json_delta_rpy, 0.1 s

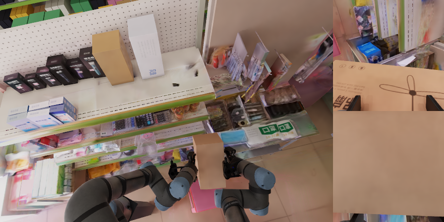R 495 -124 -213, 28 50 -82, 73 44 52, 88. L 412 10 -216, 59 -5 -81, 74 44 51, 88. Camera 190 -21 868, 37 26 -89, 43 -90 -9

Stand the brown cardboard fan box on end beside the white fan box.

{"right": {"position": {"x": 1.7, "y": 1.2, "z": 5.4}, "rotation": {"roll": 0.2, "pitch": -0.3, "yaw": 0.2}}, "left": {"position": {"x": 1.7, "y": 1.2, "z": 6.0}, "rotation": {"roll": 0.2, "pitch": -0.4, "yaw": 0.1}}}
